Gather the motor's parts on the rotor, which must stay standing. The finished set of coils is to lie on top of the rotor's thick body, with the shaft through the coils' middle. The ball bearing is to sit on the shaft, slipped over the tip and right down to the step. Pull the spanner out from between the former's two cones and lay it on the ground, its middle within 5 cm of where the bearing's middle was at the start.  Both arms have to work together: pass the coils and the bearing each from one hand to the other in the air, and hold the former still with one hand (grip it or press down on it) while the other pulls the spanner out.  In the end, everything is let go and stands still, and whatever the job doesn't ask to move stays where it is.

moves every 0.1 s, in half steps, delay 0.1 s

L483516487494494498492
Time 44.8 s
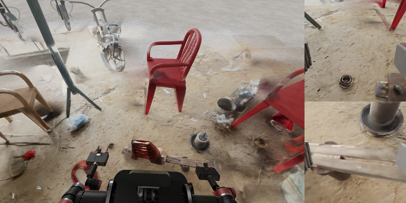C548 R600791346503566575600504493070e608768224 L400782380505533594600502494071e391774240

R504500502 L467534472486488495491
R504500504 L444554451476482491495
L427568435469476489500
L423576432467474490500
L425574432469474489500
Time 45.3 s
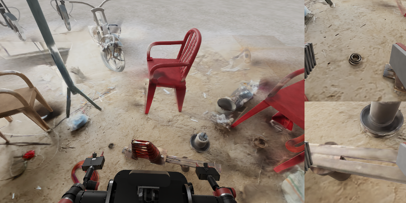C548 R600791346503565576600503493070e608768224 L387793370495549587599495509063e391771235

L425574432469476487500e467480482
L423574432467476488500e455482488
L423572432467476490500
L425570432469474489500
L424572430467474490500
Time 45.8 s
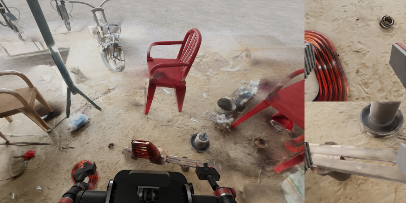C548 R600791346503565576600503493070e608768224 L368813353484573567594489534063e383767233

L424570430467476490500
L423568432469476489500
L423570432469474489500
L425570434469474489500
L427568435469476489500
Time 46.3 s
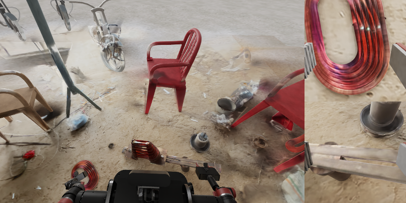C548 R600791346503565576600503493070e608768224 L348832334481590538582494557063e373765236

L440568451476480491500
L450568466482484493500
L469554483490492496500
L482538497
L492520498
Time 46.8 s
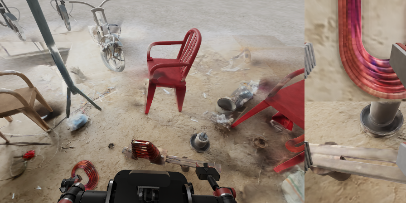C548 R600791346503565576600503493070e608768224 L336848325483597519573500568063e366766243

L496504496
L496500496
L498502494
L498502494
L498500496
hold
L492514502
L486526509
L479540517500498500500
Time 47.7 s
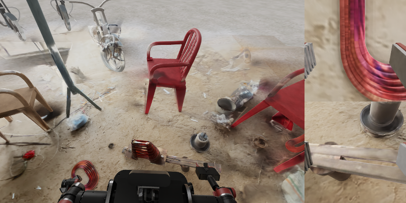C548 R600791346503565576600503493070e608768224 L334852325482597519573500568063e366767244

L475552521
L479554521
L485552517
L491544512
L492536510
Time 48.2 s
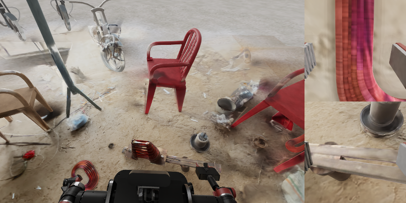C548 R600791346503565576600503493070e608768224 L329865330482597519573500569063e365770252

L494522506
L496514504
L500506502500500500460
L500500500500500500460
L500500500500500500460
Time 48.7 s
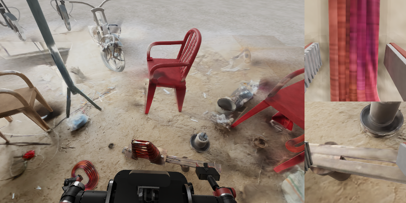C548 R600791346503565576600503493070e608768224 L328870331482597519573500569047e365771255

L500500500500500500460
L500500500500500500470
L500500500500500500470
L500500500500500500470
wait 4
L500492500
L500484500
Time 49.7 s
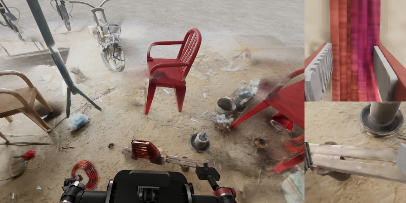C548 R600791346503565576600503493070e608768224 L328869331482597519573500569031e365771255

L500466504
L500452508
L505434522500504500490
L510420536500506500490
L527414557502520500490
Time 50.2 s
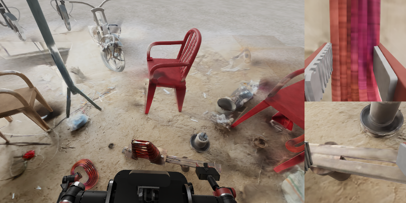C548 R600791346503565576600503493070e608768224 L329857334483597518574500567031e362769255

L543416570502532500490
L550416578500536500490
L550414582500538500490
L552412584502538500490
L554414581500538500490
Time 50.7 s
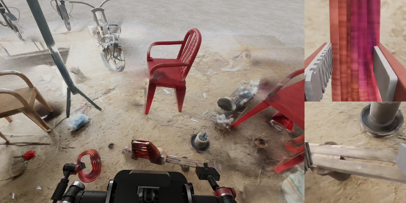C548 R600791346503565576600503493070e608768224 L341835352490597523591500541031e351764265

L554414579500538500490
L554412579502538500490
L560414573502538500490
L563414567502536500490
L573416557502534500490
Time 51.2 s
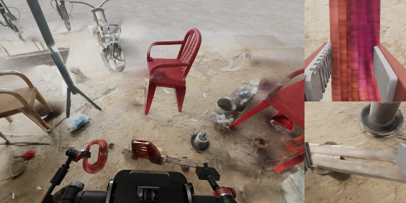C548 R600791346503565576600503493070e608768224 L357813371499597525600500507031e342756286

L579416550502534502490
L586418538500532500490
L592418532500530500490
L595418525502530500490
L601422519502532500490
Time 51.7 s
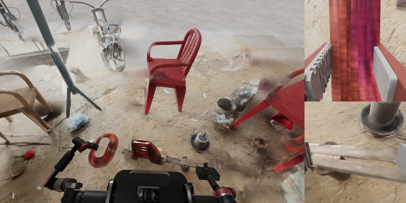C548 R600791346503565576600503493070e609768225 L379792381505597524597500476031e343748308

R480488503500488498489 L605430513502532500490
R460478506498474498489 L608438507502534500490
R435462513498456496495 L612450499502536498490
R415450516498444494500e575524604 L614458492502536498490
R411446516498440494500e565526637 L617470484502538500490
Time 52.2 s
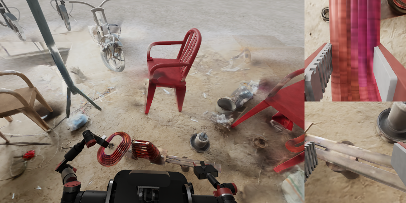C548 R589786348486567573599502517061e618770235 L407777382513597521585500447031e354744328

R411446518498440494500 L621480480500540500490
R413446520498440494500 L623488474500540498490
R411444520498440494500 L625492470500540498490
R411444518498440494500 L627494470502542500490
R409442518498440494500 L627494470502542500490
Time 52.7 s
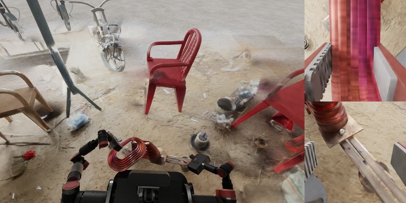C548 R565773352454571553574498567061e627773277 L439773375520597515559500420031e374744342

R409442518498440494500 L625494468500540500490
R409444516498440494500 L625494468500540500490
R409446514498442494500 L625494468500542498490
R411448514498442496500 L624494466500542498490
R420468512498454496500 L624494466500542500490
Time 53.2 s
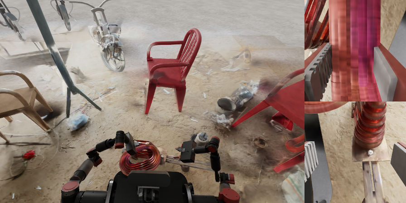C548 R541759356437576519528499596061e615763315 L471773367524597506524500403031e399741349

R430486509498466496500 L626494466500542500490e620492494
R452502504498480498500 L601492473500532498490e601500485
R470512501500492500500 L575494478500522498490
R486508501e480508497 L536498490500510500490
R496502500e484506499 L510498498
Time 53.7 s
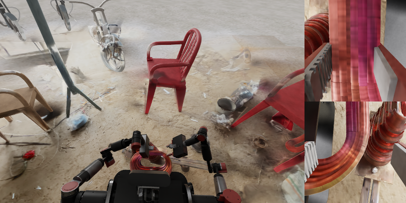C548 R528757358436577505506499600061e605757327 L496772361525597499495501400031e421739348

hold
hold
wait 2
R488510503
R476518503
R462532502
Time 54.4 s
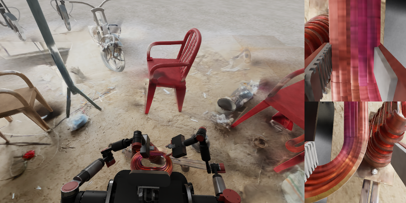C548 R526759358436577505506499600061e602758326 L497772361525597499495500400031e422738348

R450540502
R452544502
R458544502
R468536502e475520481
R474530501e477516483
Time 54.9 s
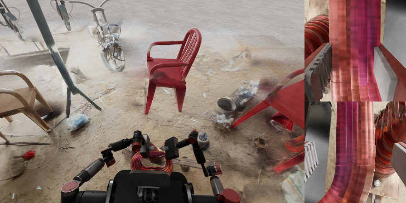C548 R515769359436577505505498600061e597763323 L497772361525597499495500400031e422738348

R482520499
R490512498
R496506500500502500460
R498502500500502500460
R500500500500500500460
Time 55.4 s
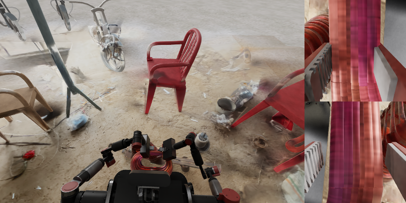C548 R512773359436577505506499600045e594765320 L497772361525597499495500400031e422738348

R500500500500500500461
R500500500498500500469
R500500500498500500469
R500500500500500500469
R500500500
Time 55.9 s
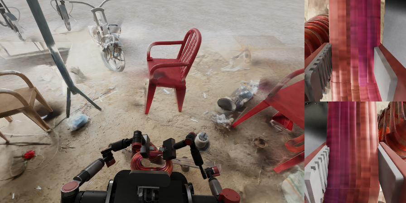C548 R512773360436577505506499600032e594765320 L497772360525597499495500400031e422738348

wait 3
L500500500500500500522
L500500500500500500522
L500500500500500500518
L500500500500500500506
hold
hold
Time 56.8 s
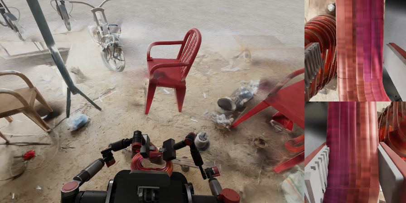C548 R512775359437577504506500600032e594765320 L497771360525597499495500400053e422738349

hold
L494480500
L488460501
L470448509502496498518
L455444520502490498518e492492504
R526498507500512500490 L436466535504480498509e474510501
R553498513500522500490 L426488546504474496500
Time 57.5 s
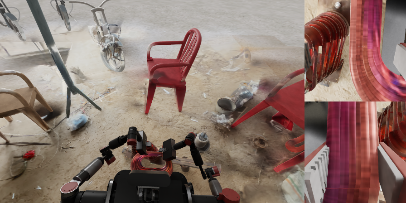C548 R513774359437577505508500600032e595766319 L490760364527596502501502400070e419736350

R593502522500538500490 L409514558506468496500
R620502528500550500490 L399530567506462494500
R630502532500552498490 L393538569506460494500
R630500530500552498490 L393538569506460494500
R630502530500554500490 L393538569506460496500
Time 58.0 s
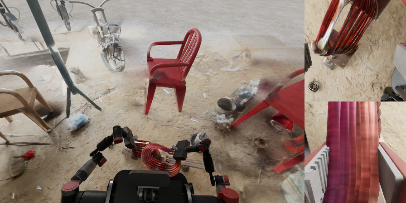C548 R540774366444578529546500589032e610769309 L465765380529594516533506406070e400744347

R630502530502554500490 L393538569506460496500
R630502530502552498490 L395542567508460494500
R630500530500552498490 L395544565508460494500
R630500530500552500490 L403554555506460494500
R629500528500552500490 L408564547506460494500
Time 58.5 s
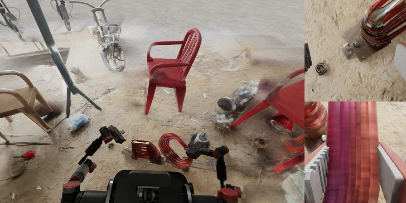C548 R574774374465577553583500556032e623770297 L438775398526591533565508425070e381754337

R629500528500554500490 L416578534506462494500
R630500530500554498490 L419586526506460494500
R631500528500552498490 L427600514506460496500e492558418
R629498528500552500490 L434610507506462496500e502558414
R629498528500554500490e506494504 L438616501506462494500
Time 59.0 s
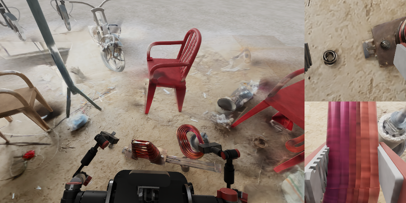C548 R608774381495578563600499510032e630768292 L416797406516587546589508454070e374766319

R629498528500554498490 L438618497506460494500
R629500528500552500490 L440620495506460494500
R629498528502552500490 L442620497506462494500
R601498521500542498490 L444616499506464494500
R573498516500530498490 L448612503504466494500
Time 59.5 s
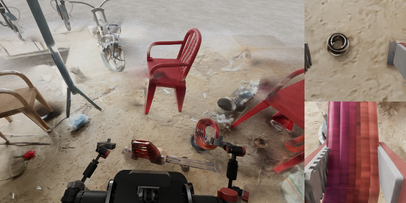C548 R642773388525577558592499462032e632766295 L400828407503583555599503490070e379777300

R536498508500514500490 L461602512504474496500
R510498502 L469592522504480498500
L481564525502488498500
L493540524
L499518516
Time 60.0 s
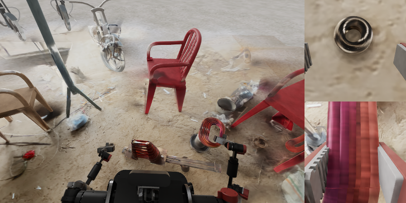C548 R648773390531577556588499453032e632764298 L391852411495582557600500509070e387780298

L500504504
hold
hold
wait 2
R495510518
R488518539
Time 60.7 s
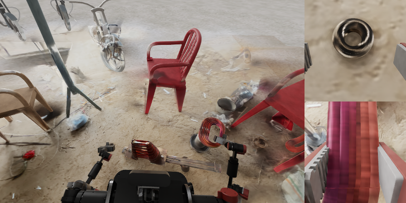C548 R649774390531577555588498453032e631764299 L391853413495582557600500509070e387779300

R481534559
R475546571
R479560561
R482570549
R489584529
